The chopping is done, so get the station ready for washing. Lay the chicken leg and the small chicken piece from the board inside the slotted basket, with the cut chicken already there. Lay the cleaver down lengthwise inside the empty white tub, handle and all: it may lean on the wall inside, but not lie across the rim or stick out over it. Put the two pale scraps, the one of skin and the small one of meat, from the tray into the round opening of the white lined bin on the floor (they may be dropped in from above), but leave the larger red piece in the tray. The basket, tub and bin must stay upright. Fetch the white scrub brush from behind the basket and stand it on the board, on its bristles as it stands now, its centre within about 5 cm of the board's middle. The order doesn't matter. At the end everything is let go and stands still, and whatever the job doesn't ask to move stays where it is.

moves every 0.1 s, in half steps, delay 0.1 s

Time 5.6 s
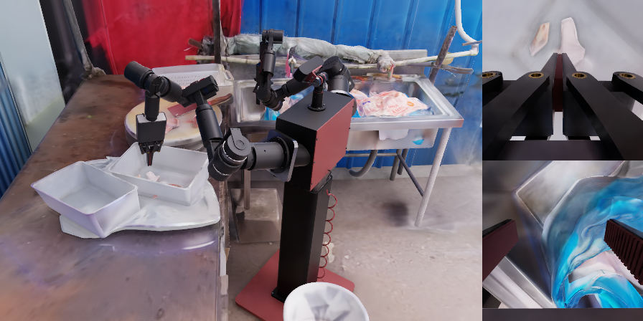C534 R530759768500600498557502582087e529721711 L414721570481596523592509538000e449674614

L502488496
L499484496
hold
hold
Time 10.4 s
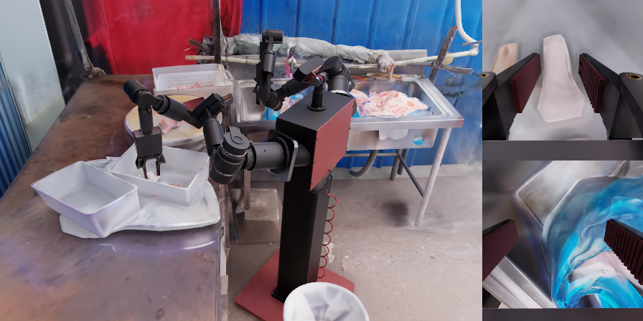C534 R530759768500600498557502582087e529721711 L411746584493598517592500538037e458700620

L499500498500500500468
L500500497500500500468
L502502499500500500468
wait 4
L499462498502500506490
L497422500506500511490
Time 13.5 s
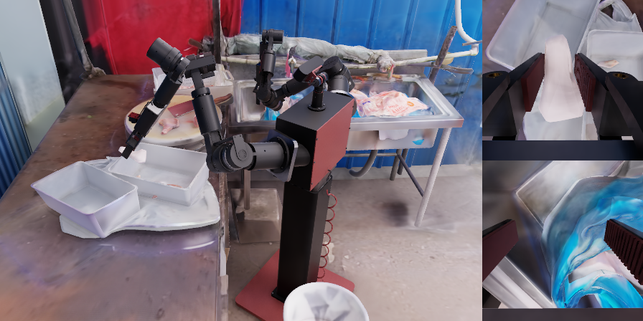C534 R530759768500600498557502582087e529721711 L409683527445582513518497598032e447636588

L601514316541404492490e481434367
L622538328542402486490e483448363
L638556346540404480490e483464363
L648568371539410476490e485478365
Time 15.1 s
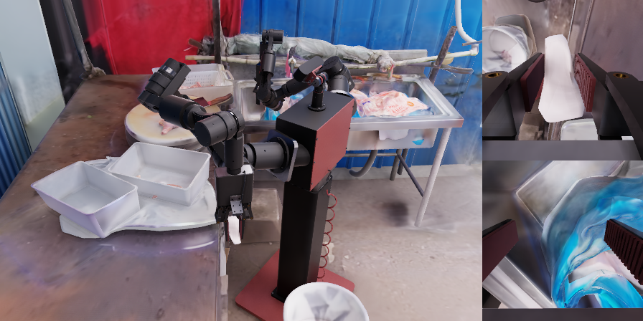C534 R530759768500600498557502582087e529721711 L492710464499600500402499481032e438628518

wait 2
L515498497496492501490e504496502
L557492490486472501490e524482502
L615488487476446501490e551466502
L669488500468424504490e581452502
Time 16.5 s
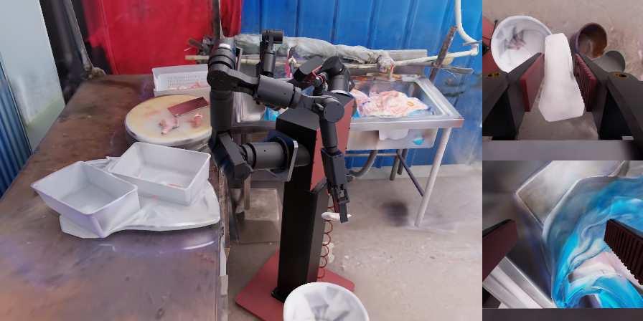C534 R530759768500600498557502582087e529721711 L579728503521595475520471406033e485611520

L514522539500482503490e522500503
L502506509
hold
hold
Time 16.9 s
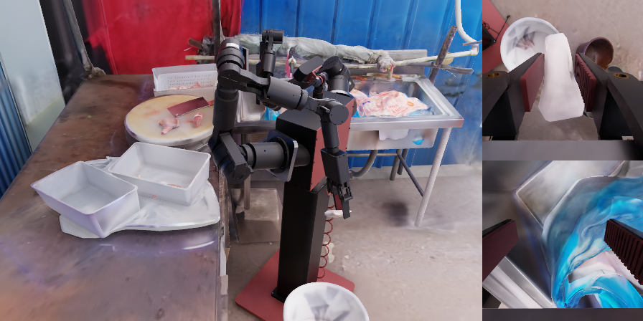C534 R530759768500600498557502582087e529721711 L582732511522595478533472410033e490611521

hold
L500500500500500500518
L500500500500500500518
L500500500500500500517
L500500500500500500506
hold
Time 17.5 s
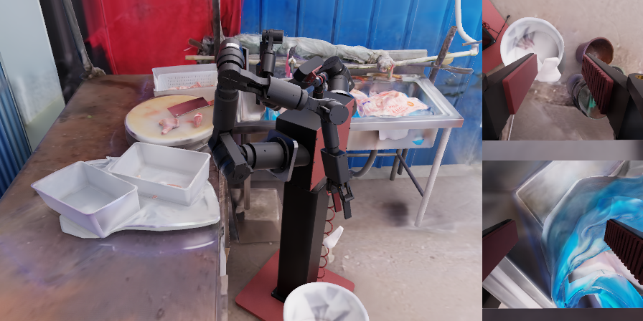C534 R530759768500600498557502582087e529721711 L582732511522595478533472410048e490611521

hold
hold
hold
hold
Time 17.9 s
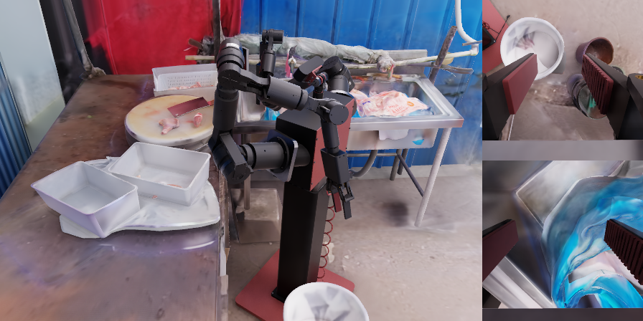C534 R530759768500600498557502582087e529721711 L582732511522595478533472410048e490611521

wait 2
L495500494498502501500e500500500
L485496473495504504500e498498507
L471492447489506506500e491496519
L453486423483510510500e486494528
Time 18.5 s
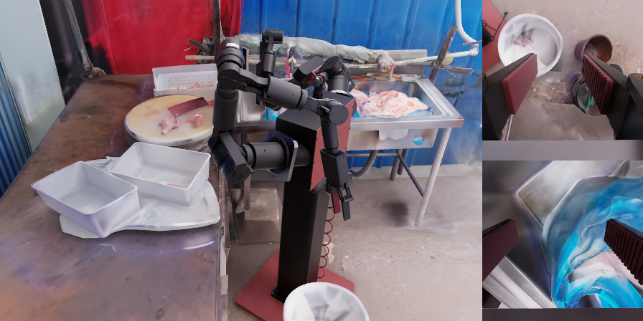C534 R530759768500600498557502582087e529721711 L579732506520595475531469410048e489611523

L434476400478514514500e485494536
L417464380473518515500e478494544
L395448368470522517500e472494553
L372430363469528518500e468496561
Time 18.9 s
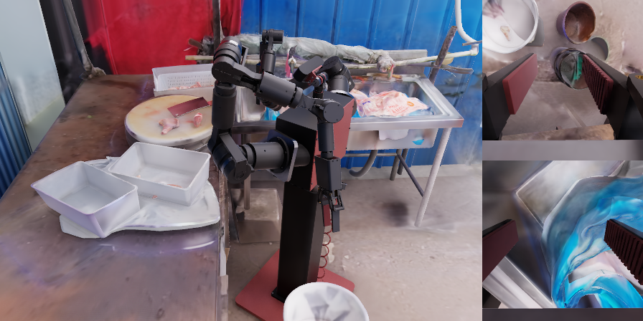C534 R530759768500600498557502582087e529721711 L565727487507591459526458413048e486610530

L350410367467532519500e464498569
L327392377465536521500e460502574
L304376393467542519500e458506581
L283366419469546518500e454512586
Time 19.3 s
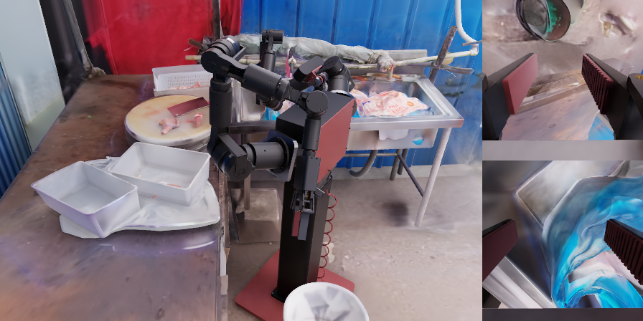C534 R530759768500600498557502582087e529721711 L532708460482578440514442420048e479610544

L267360451471550514500e451520588
L253360489474554512500e449526592
L245370529479558508500e452534593
L245388569482562503500e452542593
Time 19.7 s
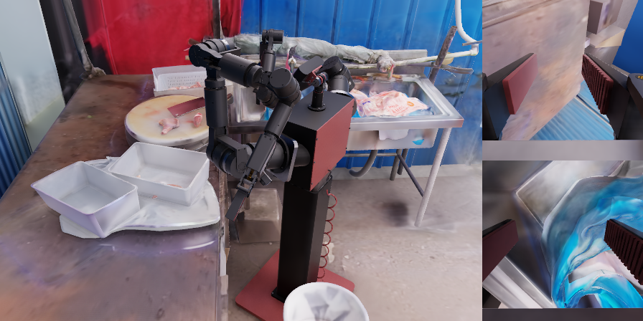C534 R530759768500600498557502582087e529721711 L483680453452563439494428431048e469614562

L251412607485564496500e451550591
L262442639490562490500e449558590
L281476664495562484500e453564587
L308508684499560478500e458570581
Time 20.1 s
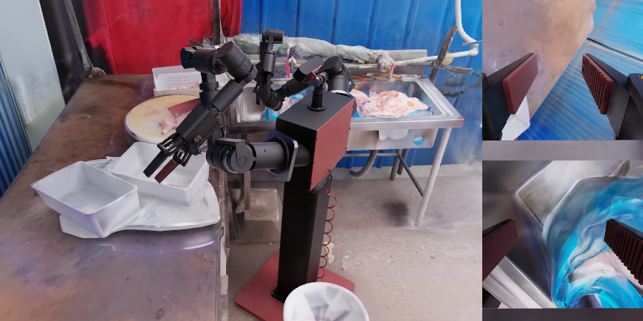C534 R530759768500600498557502582087e529721711 L433664477431561461464424446049e459624580

L336540696503556473500e460574577
L367568697505552466500e462578570
L400588691507548462500e468578561
L431604680508544460500e470578554
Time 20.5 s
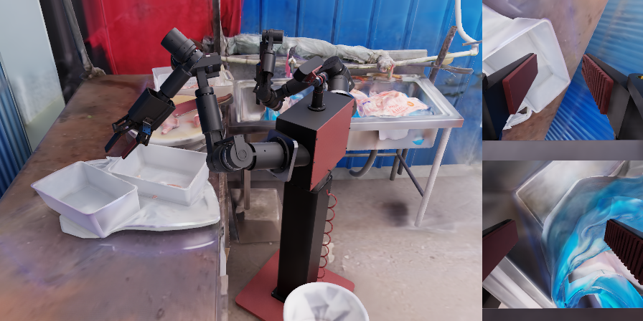C534 R530759768500600498557502582087e529721711 L401673516435575491432436464049e451639594

L461612666509540458500e476578548
L483614649509534458500e478576541
L502608630508528460500e483572537
L516600610506524461500e487566530
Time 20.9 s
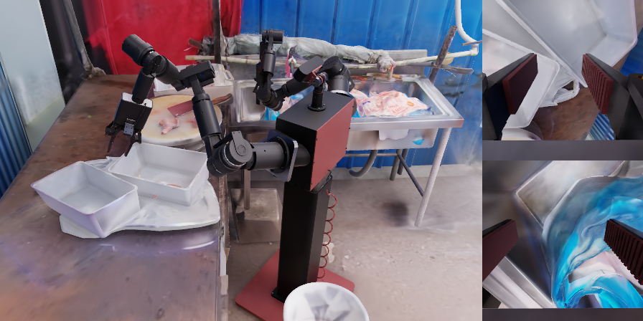C534 R530759768500600498557502582087e529721711 L394695549459590511410461481049e447654604

L527590590507518465500e489558523
L528576571506514468500e491550519
L526558555505512474500e494538512
L520542537504508482500e496528508
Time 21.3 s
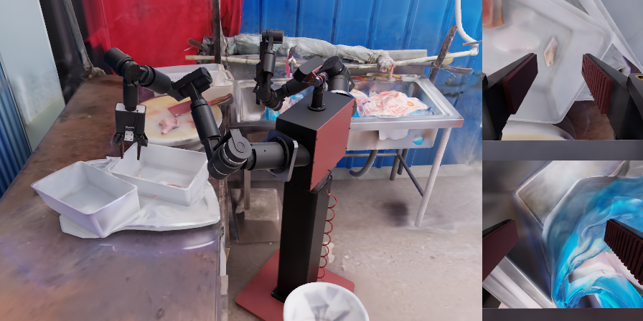C534 R530759768500600498557502582087e529721711 L399712567484597520401485492049e445665608

L513524520502504489500e499518506
L506510508e500508503
hold
hold
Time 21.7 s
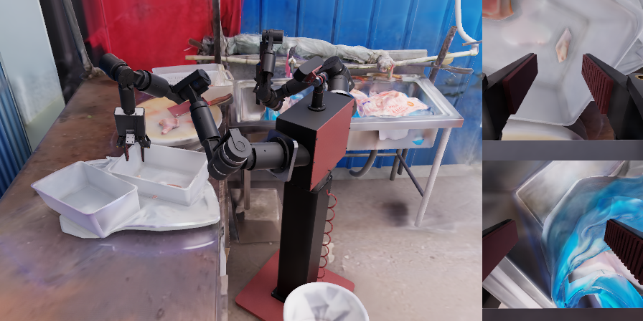C534 R530759768500600498557502582087e529721711 L401716571491597521400492495049e444669610

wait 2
L493534510499500498500e506522511
L483612527495502494500e514570529
L486678535493502488500e524608539
L499658526495500486500e521596529
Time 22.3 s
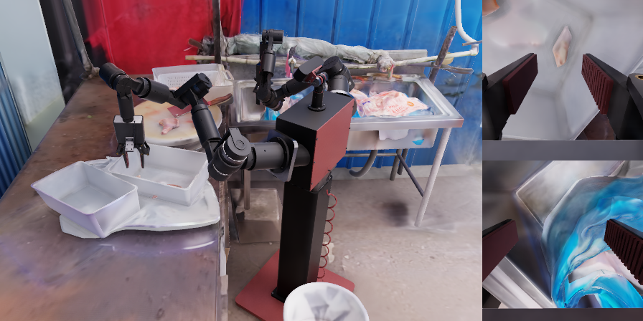C534 R530759768500600498557502582087e529721711 L399736576495598519400496495049e446677613

L506578511497500492500e511548512
L502518503
hold
hold
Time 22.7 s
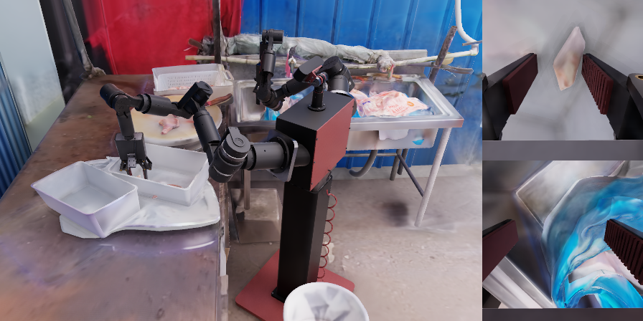C534 R530759768500600498557502582087e529721711 L400746577499598518400500495049e448686616

hold
L500500500500500500460
L500500500499500498460
L500500500499500498462e486524495
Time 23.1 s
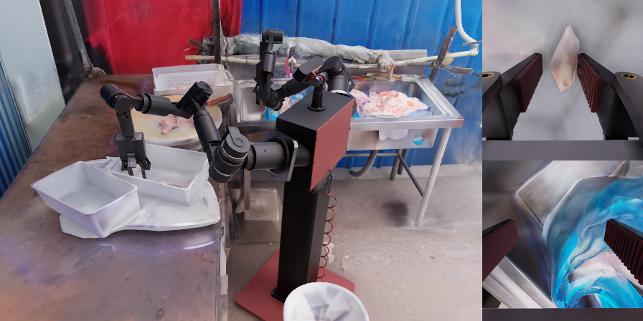C534 R530759768500600498557502582087e529721711 L400746577499598518400500495029e448687616

L499500498500500500481e486524495
L500502497500498500481
L500500500500500500481
hold
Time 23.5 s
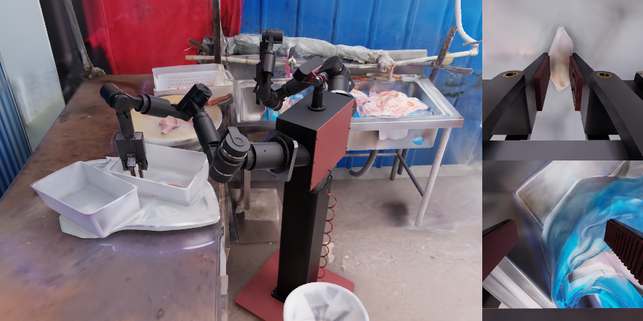C534 R530759768500600498557502582087e529721711 L399746577498598517400499495019e447689615

hold
hold
hold
hold
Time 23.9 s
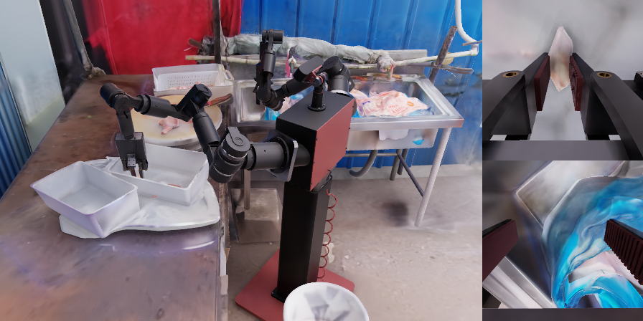C534 R530759768500600498557502582087e529721711 L399746577499598517400500495019e447688615

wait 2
L500462500504500505490
L498422501506500511490
L498406497506498515490e485462486
L498404491506498515490e483460483
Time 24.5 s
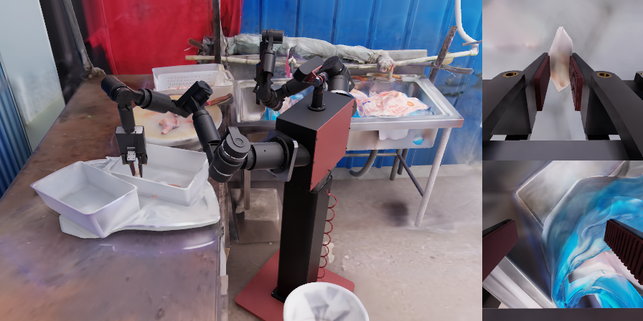C534 R530759768500600498557502582087e529721711 L399736577494598520400495495019e446683614

L497408480505500514490
L498408474505500514490
L497410470507498512490
L499410468507498512490
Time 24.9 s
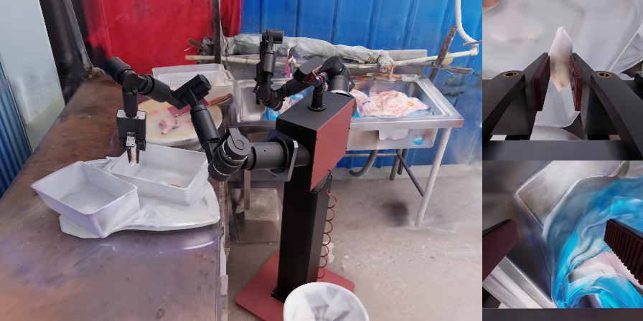C534 R530759768500600498557502582087e529721711 L399718573484596523401485495019e444673610

L500446480505500506490e511440484
L501482494e515468497
hold
hold
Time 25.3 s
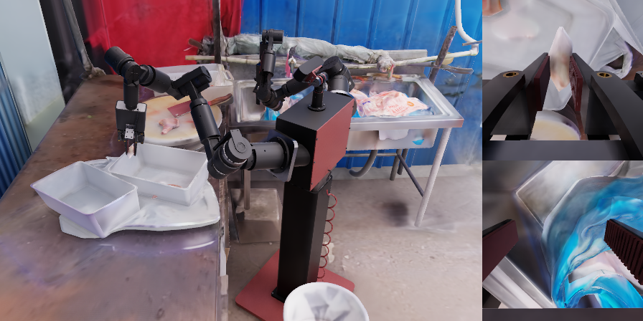C534 R530759768500600498557502582087e529721711 L399708570481595526402482494019e444662607

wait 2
L499496496500498503490e503498500
L495482484498496507490e506488498
L491460467495494514490e507474492
L486440448494492522490e512462486
